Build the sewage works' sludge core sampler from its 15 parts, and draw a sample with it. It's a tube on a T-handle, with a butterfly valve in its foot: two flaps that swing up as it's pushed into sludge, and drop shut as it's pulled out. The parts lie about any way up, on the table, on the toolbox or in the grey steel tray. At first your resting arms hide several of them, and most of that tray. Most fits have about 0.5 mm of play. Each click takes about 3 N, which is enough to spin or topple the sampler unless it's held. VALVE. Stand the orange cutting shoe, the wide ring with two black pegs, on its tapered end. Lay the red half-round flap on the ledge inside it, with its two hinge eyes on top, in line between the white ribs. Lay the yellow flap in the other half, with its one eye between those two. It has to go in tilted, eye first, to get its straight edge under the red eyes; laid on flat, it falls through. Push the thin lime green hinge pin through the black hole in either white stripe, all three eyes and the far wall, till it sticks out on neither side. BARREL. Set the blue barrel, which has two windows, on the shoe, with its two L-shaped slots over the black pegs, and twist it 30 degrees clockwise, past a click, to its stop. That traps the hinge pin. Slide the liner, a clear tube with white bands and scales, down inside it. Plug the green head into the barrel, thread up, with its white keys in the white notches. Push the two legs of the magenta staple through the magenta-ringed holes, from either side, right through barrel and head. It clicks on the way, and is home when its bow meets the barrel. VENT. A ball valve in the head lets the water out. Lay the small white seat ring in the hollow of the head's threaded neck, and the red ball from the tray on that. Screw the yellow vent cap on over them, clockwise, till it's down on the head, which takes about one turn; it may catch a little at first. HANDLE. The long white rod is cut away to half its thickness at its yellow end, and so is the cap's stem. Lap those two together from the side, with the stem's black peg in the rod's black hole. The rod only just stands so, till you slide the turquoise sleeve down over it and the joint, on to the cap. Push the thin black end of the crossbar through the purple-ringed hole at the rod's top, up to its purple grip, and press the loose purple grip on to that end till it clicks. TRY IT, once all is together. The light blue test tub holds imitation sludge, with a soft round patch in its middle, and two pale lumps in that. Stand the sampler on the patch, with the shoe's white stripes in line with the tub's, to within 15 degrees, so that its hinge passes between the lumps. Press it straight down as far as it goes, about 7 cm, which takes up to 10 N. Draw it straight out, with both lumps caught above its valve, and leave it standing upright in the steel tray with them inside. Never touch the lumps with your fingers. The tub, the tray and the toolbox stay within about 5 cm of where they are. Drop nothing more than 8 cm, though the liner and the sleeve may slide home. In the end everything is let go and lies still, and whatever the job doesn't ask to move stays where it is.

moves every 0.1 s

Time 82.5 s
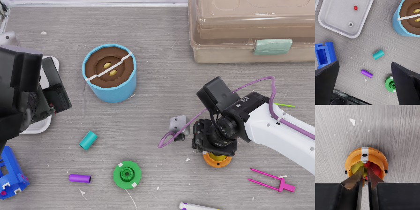C564 R529707313468595501508502600008 L431653325471574561591501542091

R504503505508502499500
R504503506505503498500
R504504506502503498500
R504503506501503498500
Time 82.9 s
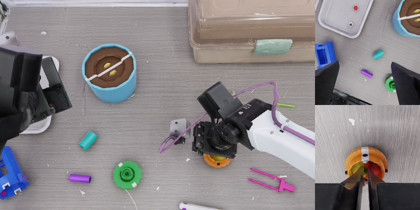C564 R529707313468595505508498600008 L431653325471574561591501542091

R503503506501503498500
R503503506501503498500
R503503505501503499500
R503503505
R503503503
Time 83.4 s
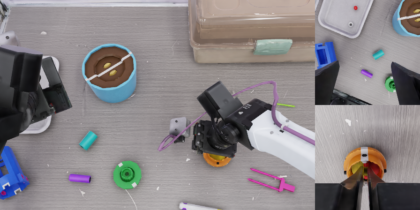C564 R529707314468594507509496599008 L431653325471574561591501542091

R503503501
R503503501
R502503500
R502503500
R502503500
R502503500
R501503500
R501503500
R502503500
R502503500
R502503500
R502503500
R504502495494499498500
R506502490488498497500
R505501490484498497500
R505501490483498497500
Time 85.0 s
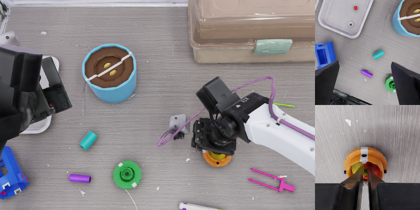C564 R529707314469595500511503599008 L431653325471574561591501542091

R505500489483497498500
R505499489483497499500
R505499489483497500500
R505498490483497500500
